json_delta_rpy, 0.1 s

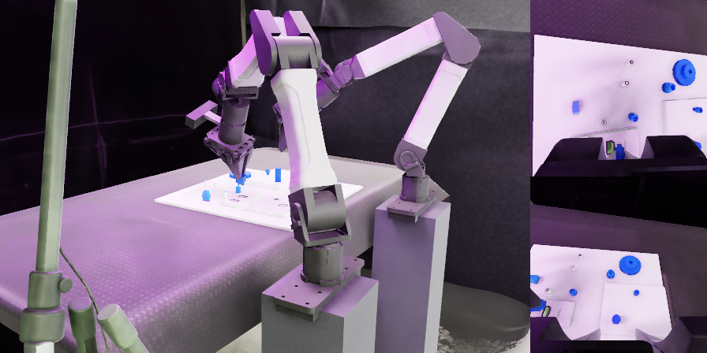R 320 -201 118, 77 0 -64, 5 -100 6, 45. L 363 -48 70, 39 -28 -87, -2 -95 30, 10. Camera -328 951 382, 51 -82 -25, -85 -53 0

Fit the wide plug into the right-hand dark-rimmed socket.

{"right": {"position": {"x": 2.9, "y": -4.7, "z": 0.2}, "rotation": {"roll": 0.2, "pitch": 0.7, "yaw": -0.5}, "grip": 0.63}, "left": {"position": {"x": 0.6, "y": -0.5, "z": -2.1}, "rotation": {"roll": 0.1, "pitch": 0.2, "yaw": 0.2}, "grip": 0.00}}
